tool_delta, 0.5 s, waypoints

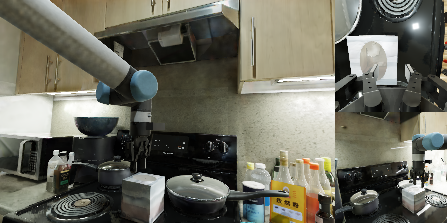R -100 150 595, 0 100 -1, -41 -1 -91, 48. Camera 320, 0 -8 100, 100 -3 0

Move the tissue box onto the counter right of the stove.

R501500563500500500501
